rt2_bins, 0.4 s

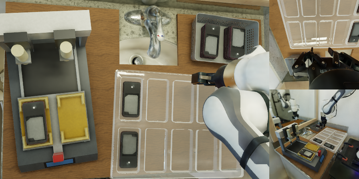R 538 -161 104, 2 -1 -100, 2 100 -1, 69. Camera 435 236 868, 8 -23 -97, 6 -97 23

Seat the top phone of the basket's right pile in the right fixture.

0 161 98 125 128 129 127 54
